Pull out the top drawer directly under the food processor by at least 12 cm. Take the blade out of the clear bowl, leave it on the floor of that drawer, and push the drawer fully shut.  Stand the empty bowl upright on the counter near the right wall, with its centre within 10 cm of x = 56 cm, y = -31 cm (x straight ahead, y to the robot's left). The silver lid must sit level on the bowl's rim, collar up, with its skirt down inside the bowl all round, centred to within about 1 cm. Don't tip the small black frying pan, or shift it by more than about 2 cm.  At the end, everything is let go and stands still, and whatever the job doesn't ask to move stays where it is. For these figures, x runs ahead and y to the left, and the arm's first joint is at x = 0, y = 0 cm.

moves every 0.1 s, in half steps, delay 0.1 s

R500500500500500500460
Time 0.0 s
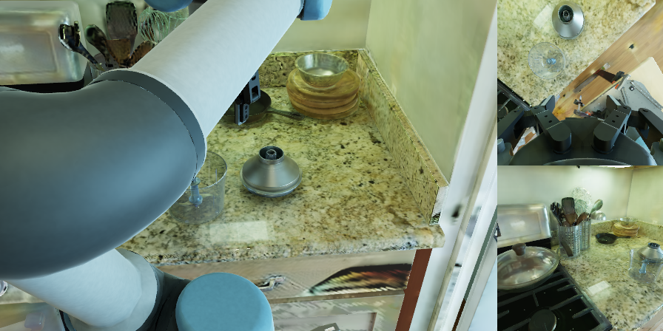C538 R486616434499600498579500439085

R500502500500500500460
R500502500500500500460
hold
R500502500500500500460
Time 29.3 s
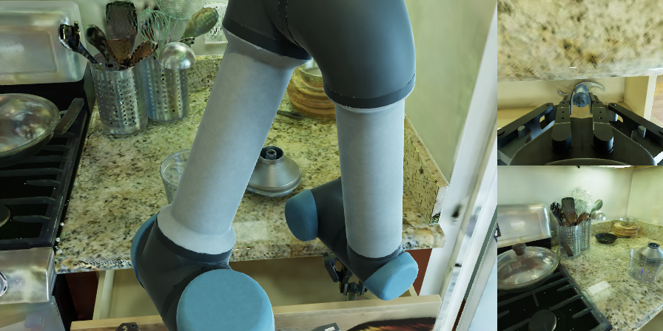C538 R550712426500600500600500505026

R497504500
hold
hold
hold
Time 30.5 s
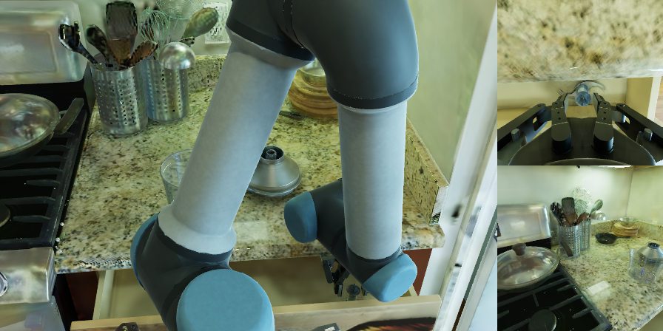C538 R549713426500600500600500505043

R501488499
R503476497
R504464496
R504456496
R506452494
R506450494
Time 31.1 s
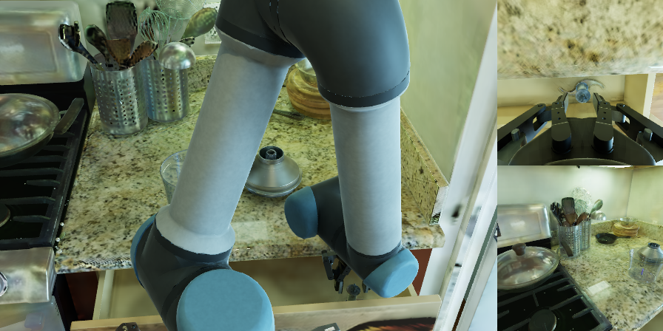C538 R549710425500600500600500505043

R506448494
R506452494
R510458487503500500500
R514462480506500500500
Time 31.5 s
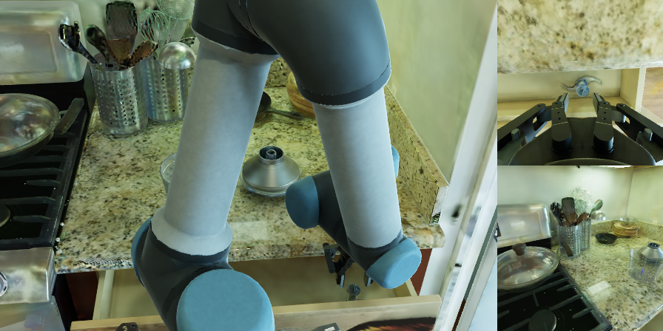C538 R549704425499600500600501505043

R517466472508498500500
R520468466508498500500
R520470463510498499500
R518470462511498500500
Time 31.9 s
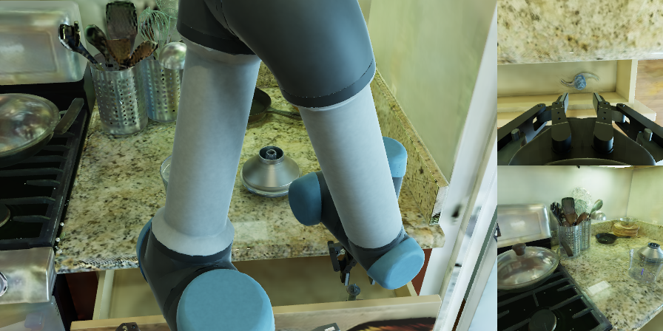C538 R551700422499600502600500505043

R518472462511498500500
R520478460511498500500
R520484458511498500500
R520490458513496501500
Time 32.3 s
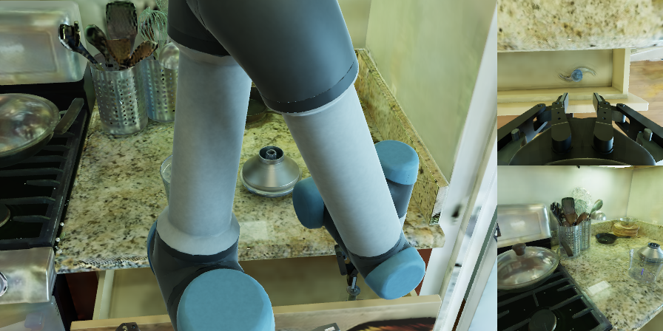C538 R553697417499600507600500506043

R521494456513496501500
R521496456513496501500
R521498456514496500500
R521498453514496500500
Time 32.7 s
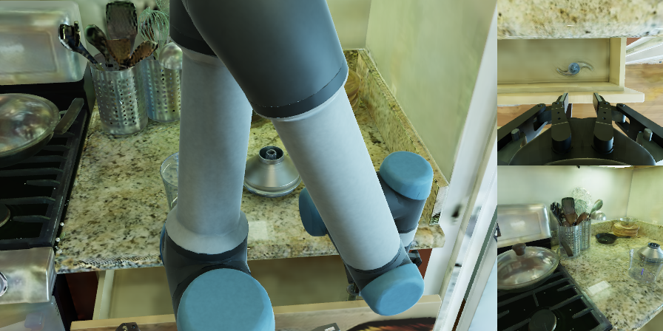C538 R556696412499599512600501508043

R518498459511498500500
R517510466513498501500
R514520475514498500500
R511532480516498501500
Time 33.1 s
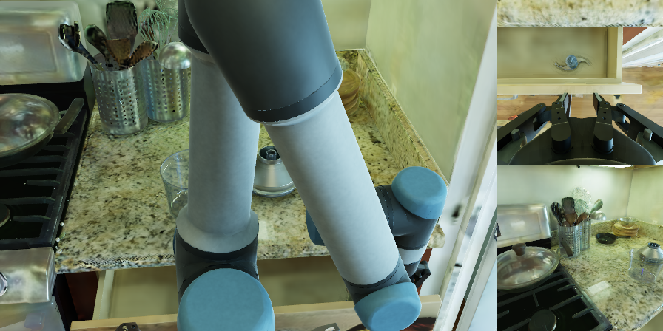C538 R558697407498599517600500509043

R510538482516500501500
R508542483517500500500
R508544483517500500500
R508542486516500501500
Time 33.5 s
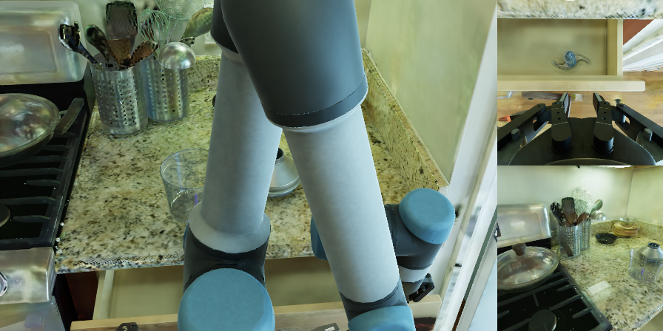C538 R559701405497597523600500510043

R506538500516500501500
R503534514517500503500
R499530527518500501500
R499526535518500501500
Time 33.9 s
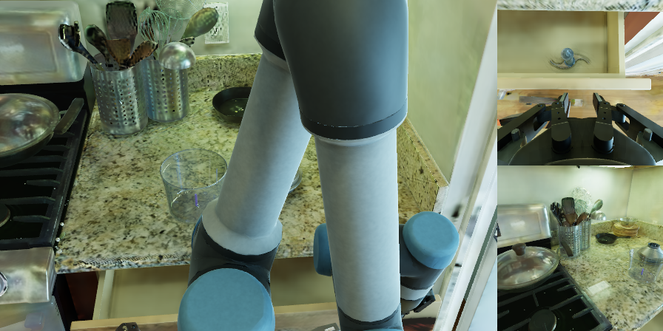C538 R560706405497595530599500510043

R497524540518500501500
R496524544520500503500
R497518534516500501500
R496514535516500501500
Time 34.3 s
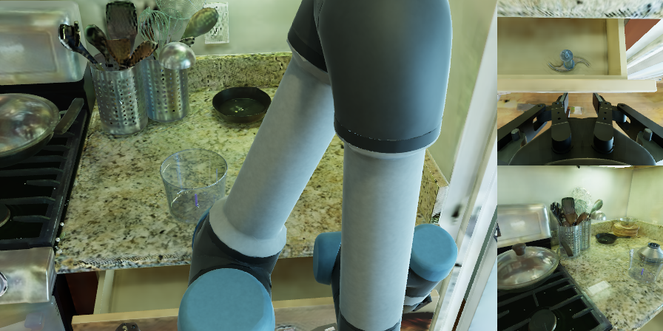C538 R559709409496593537600500510043

R496508538514500500500
R496506544516500501500
R494504548516500501500
R494502551516500501500
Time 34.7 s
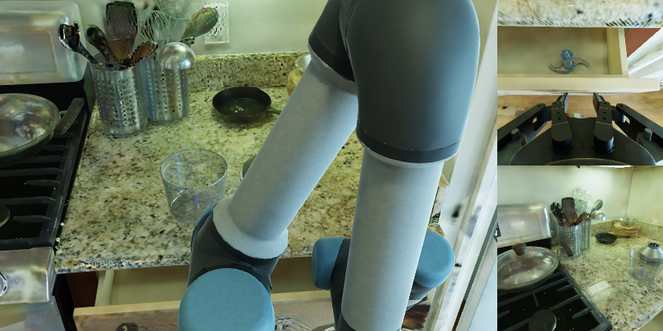C538 R559710413496591542600500510043

R496502552516500501500
R496502552516500501500
R496502547516500501500
R496502547516500501500
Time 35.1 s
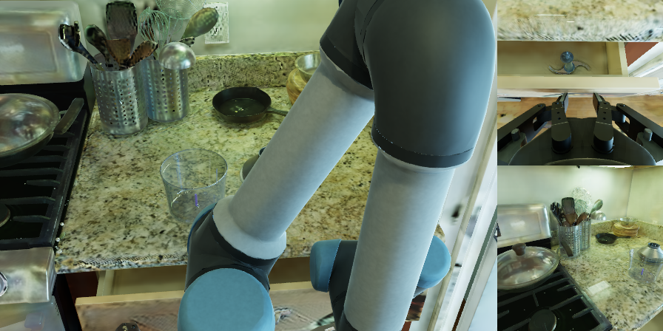C538 R558710419495588548600500510043

R496500547516500501500
R497500548516500501500
R497500548516500501500
R497500545514500503500
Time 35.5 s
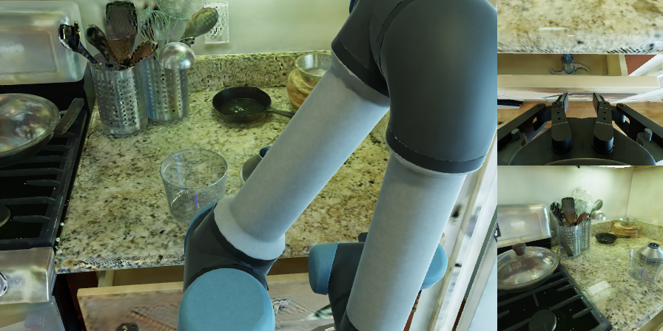C538 R557710425495584553600500510043

R497500542513498501500
R497500540513498501500
R497500537511498500500
R499500533511500500500
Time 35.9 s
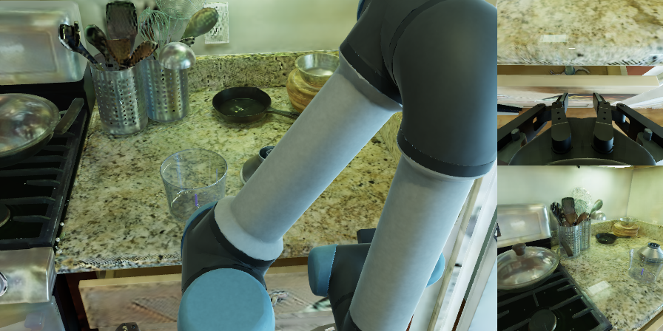C538 R557711430494581558599500510043

R499500530508500500500
R499500527508500500500
R499500524506500500500
R499500521
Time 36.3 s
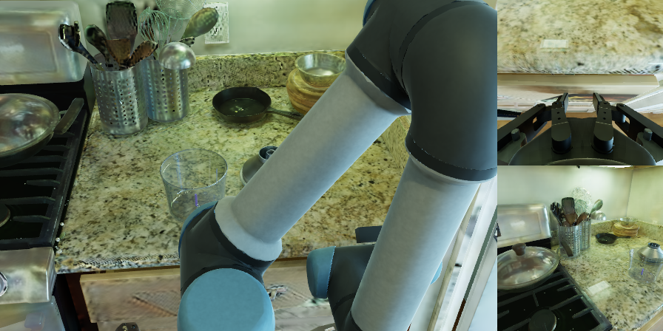C538 R557711433494579561599500510043

R500500520
R500500517
R500500517
R500500514503500500500
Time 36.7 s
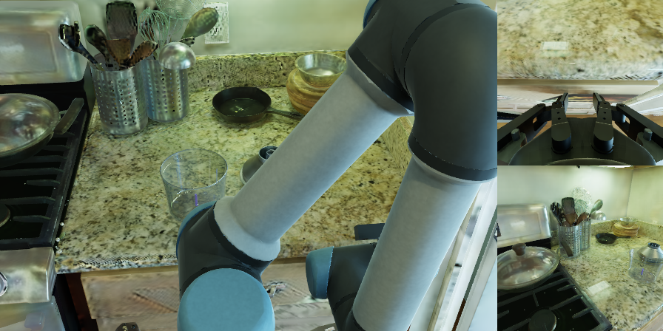C538 R556711435494579561599500510043

R500500514
R500500511
R500500511
R500500511
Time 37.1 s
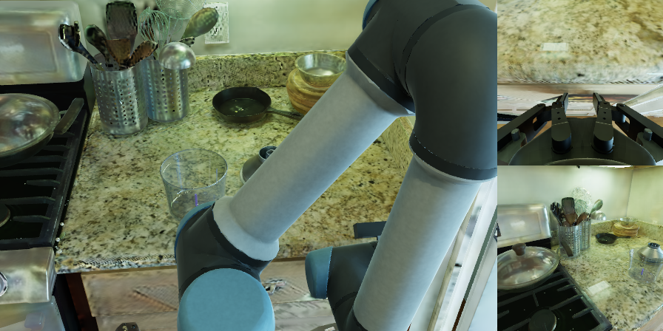C538 R556711437494578562600500510043

R500500511
R501500510
R501500510
R501500510
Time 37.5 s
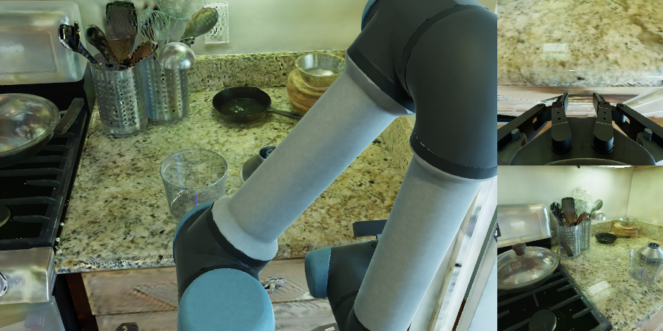C538 R556711438494578562600500510043

R501500510
R501500510
R501500510
R500500508
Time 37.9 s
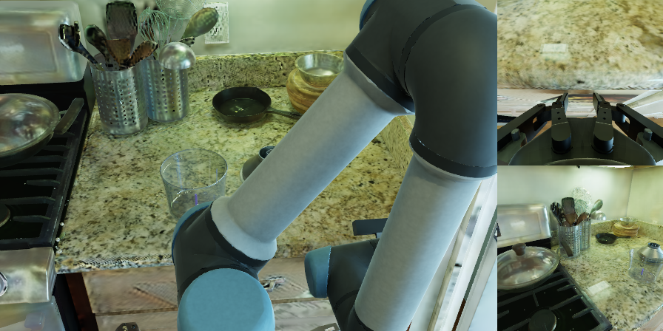C538 R556711439494578562600500510043

R501500507
R501500504
hold
hold
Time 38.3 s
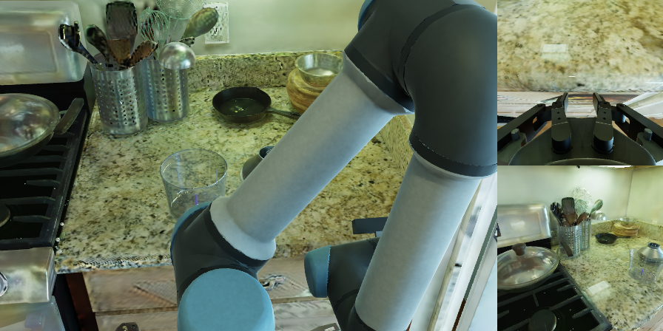C538 R556711440494578562600500510043

hold
R503498500
R506496497494500500500
R514490491489500500500
R521482484482500501500
R527470476475500500500
R531456469466500500500
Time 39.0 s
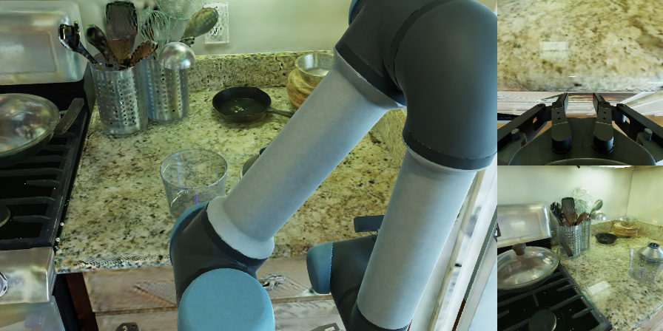C538 R557710439493580559600501510043

R532440459459498499500
R530424450455498497500
R524406442450498496500
R517388435449500494500
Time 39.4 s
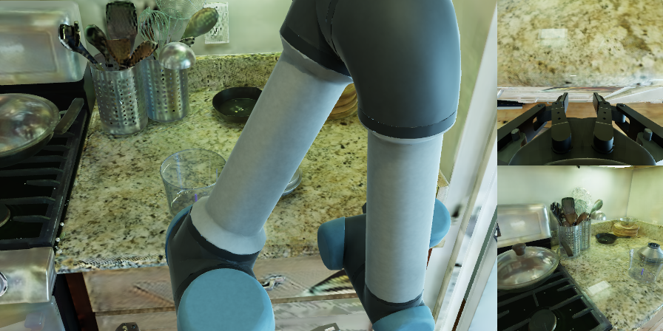C538 R560704434493589546599503510043

R505374429448500493500
R496364425448500493500
R486358421449500492500
R477358421452500492500
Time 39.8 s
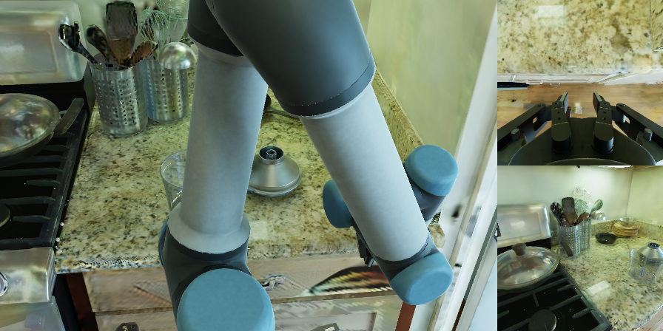C538 R561691426495596526599503510043

R472364424458498492500
R469378429463498492500
R470396439470498493500
R477422455479500493500
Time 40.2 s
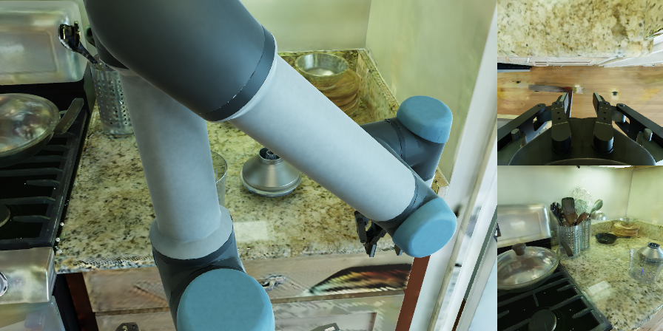C538 R558675417498600508599502510043

R484448470487500496500
R491468483493500496500
R497482492
R499490496
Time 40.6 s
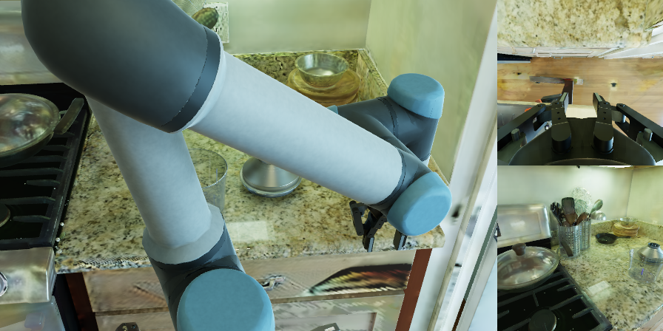C538 R556668413499600501599501510043

R501494499
R501494499
hold
hold
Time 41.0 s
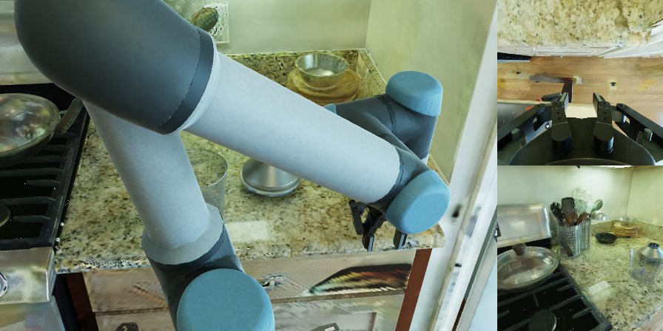C538 R556667413500600500599500510043

hold
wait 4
R497502506
R490500518
R476496538497498500500
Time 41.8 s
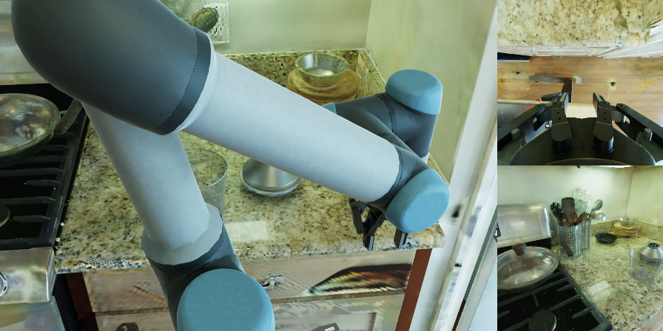C538 R556667413500600500599500510043

R461494562497496500500
R439490586496494499500
R415486611496492496500
R391484629496490496500
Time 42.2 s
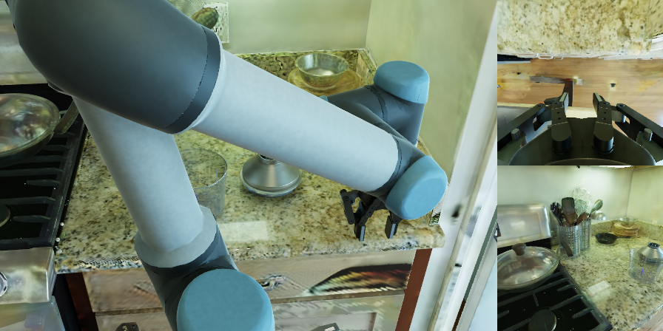C538 R552666419501600499599499511043

R365482642496488493500
R338480649497486492500
R312480649497486492500
R288478645499486490500
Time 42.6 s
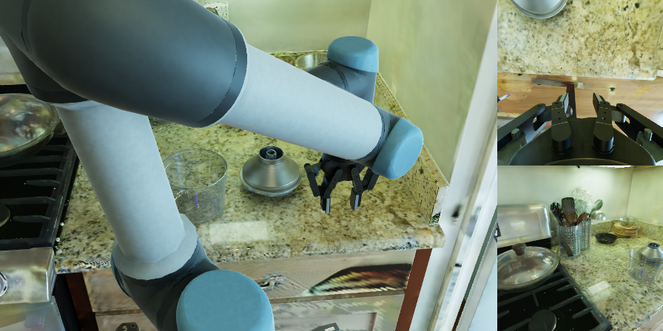C538 R537663436504600498599497516043

R329484607499490493500
R314484597500490492500
R298484584503488492500
R274484577503488492500
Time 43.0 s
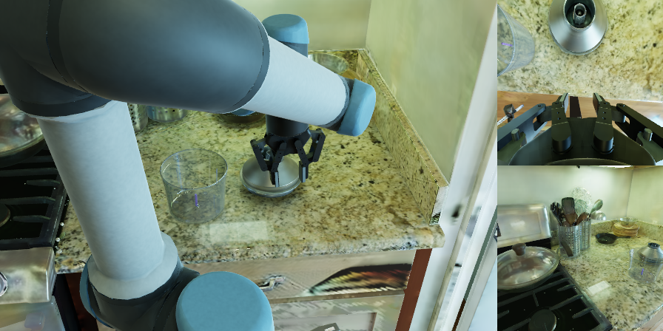C538 R515661451507600498598493521043

R254484566506486491500
R248484549506486491500
R255486530507488493500
R274488515507490493500
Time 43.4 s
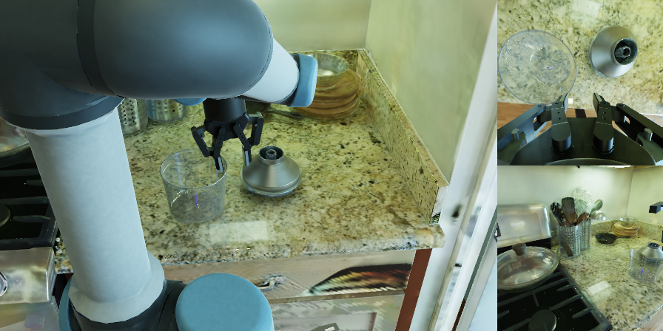C538 R487658459511599500596489526043

R301490502506490494500
R337492493504492496500
R381496492503494497500
R422498493
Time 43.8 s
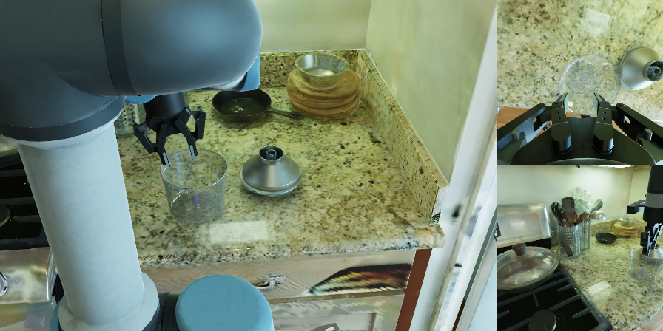C538 R463657461513599504595486530043

R455500494
R477502497
R489502497
R496504499
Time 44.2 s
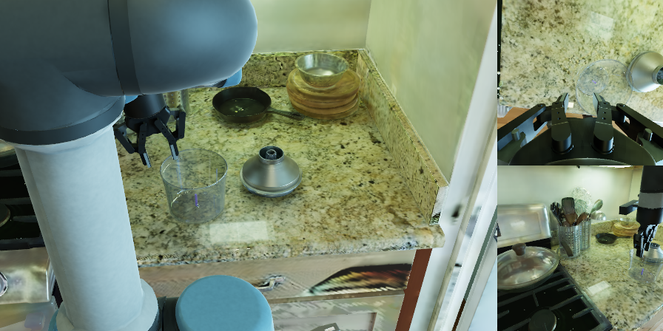C538 R456656460514599504594485531043

R497504500
hold
hold
hold
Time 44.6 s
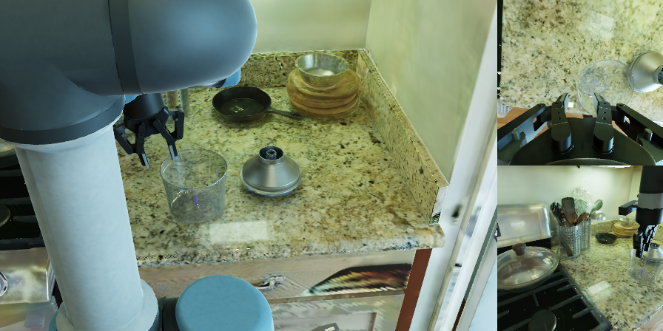C538 R455657460514599504594485531043

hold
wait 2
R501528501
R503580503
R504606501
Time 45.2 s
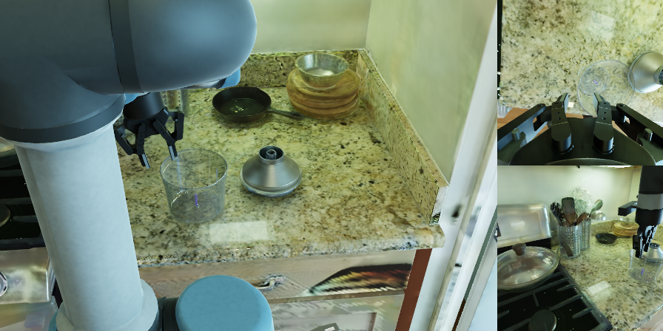C538 R455658460514599504594485531043

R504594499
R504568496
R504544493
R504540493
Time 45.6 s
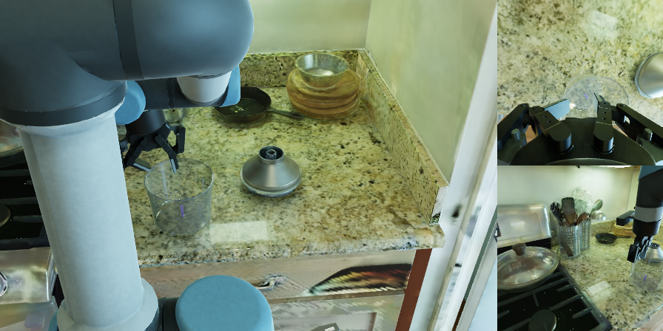C538 R455666461514599505594485531043

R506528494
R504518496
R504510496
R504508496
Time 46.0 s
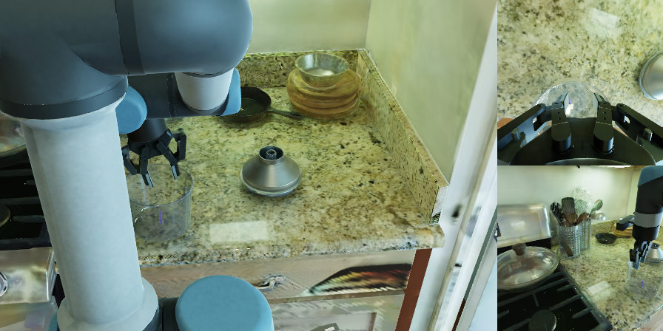C538 R455669461514599505594485531043

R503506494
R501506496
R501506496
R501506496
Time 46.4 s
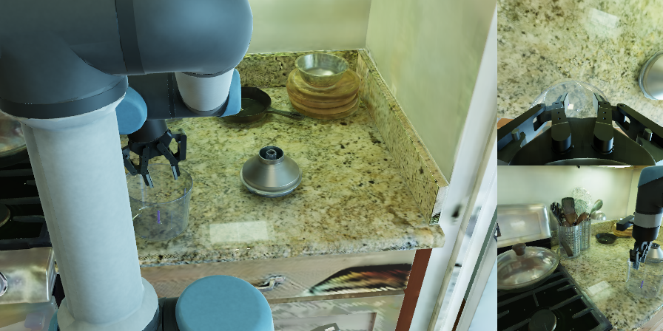C538 R456670461514599505594485531043

R501504496
R503504494
R503504494
R503504494
R500504494
R500504494
R500504494
R483486483
R442444456
R406402424
R398388415
R419406431
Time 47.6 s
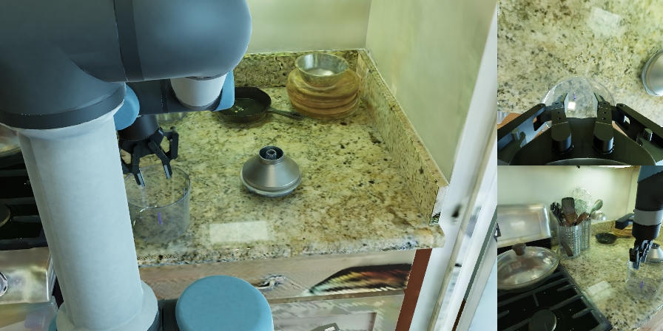C538 R450665457514599504594485531043

R446434452
R472460472
R486478486
R493486493
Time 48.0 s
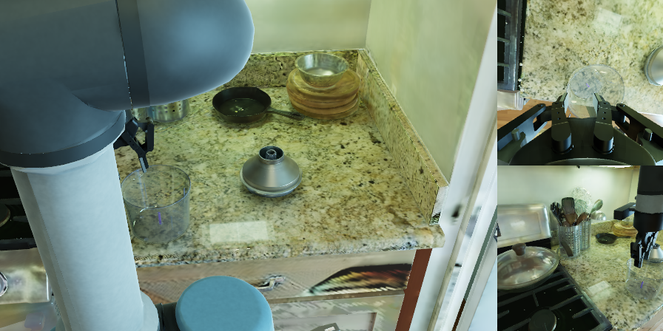C538 R443656450514599504594486531043

R497492497
R500496500
hold
R503502503
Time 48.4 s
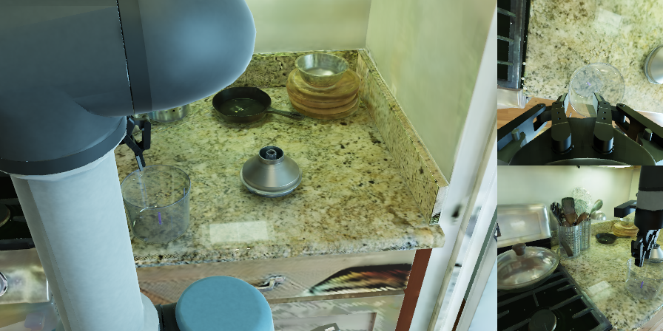C538 R442655449514599504594485531043

R501502504
R501504504
R503504503
R501504501
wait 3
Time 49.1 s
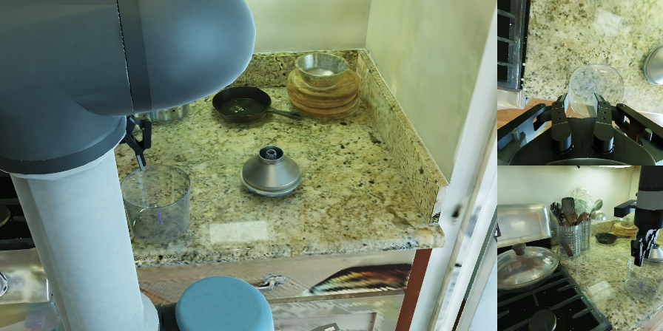C538 R442655449514599504594485531043

hold
R493534493
R480592480
R473620470
R476606473
R482576479
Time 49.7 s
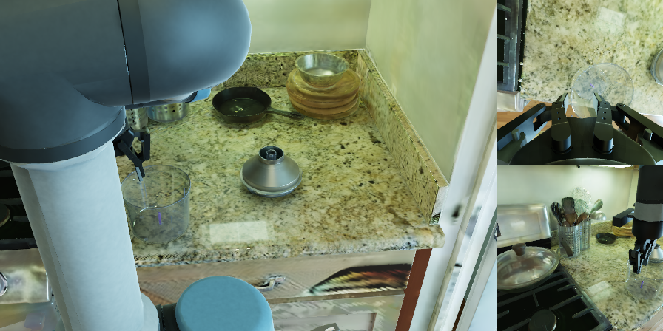C538 R441663448514599504594485531043

R489544486
R494522492
R496508496
hold
